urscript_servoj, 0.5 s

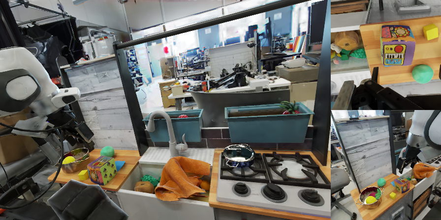R joints 22 28 -7 -140 2 185 16, 529 130 174, 29 3 -96, 2 100 4, 89. Camera 184 -382 411, 86 41 -30, 37 -91 -19
servoj([0.3926, 0.4939, -0.1299, -2.4380, 0.0286, 3.2260, 0.2817])
rq_move(1)

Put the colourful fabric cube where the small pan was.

servoj([0.3872, 0.5038, -0.1263, -2.4306, 0.0297, 3.2302, 0.2778])
rq_move(0)
